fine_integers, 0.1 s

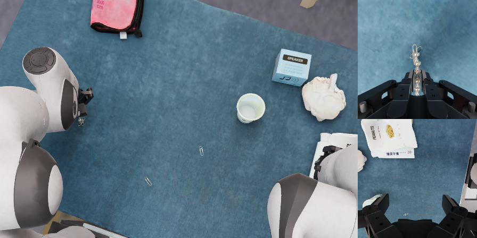R 331 -237 314, 0 1 -100, -100 -3 0, 85. L 373 386 60, -3 -1 -100, -57 82 0, 11. Camera 155 6 1258, 22 8 -97, 32 -95 0
33086,-23714,31426,-22520,21826,78,8495,37260,38635,5979,9263,-29701,80,1146

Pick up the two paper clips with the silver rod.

33088,-23715,31427,-22520,21825,77,8494,36286,40374,4705,9228,-29714,97,9
